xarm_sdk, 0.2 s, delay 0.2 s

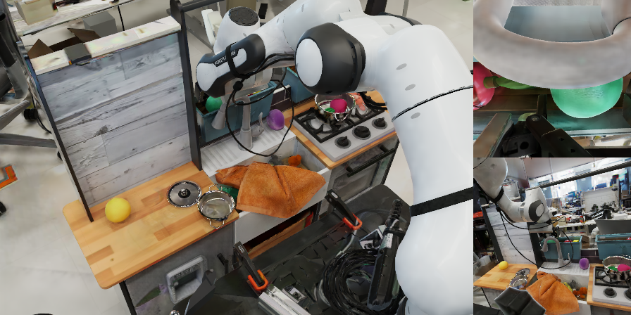R 819 -56 169, 37 5 -93, -3 100 4, 69. Camera -83 422 992, 59 -36 -72, -52 -85 0
arm.set_servo_cartesian([819.0, -56.0, 168.8, 177.7, 21.9, -179.0])
arm.set_gripper_position(662)

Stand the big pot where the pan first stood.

arm.set_servo_cartesian([812.6, -66.5, 227.0, 178.0, 23.5, -178.8])
arm.set_gripper_position(665)
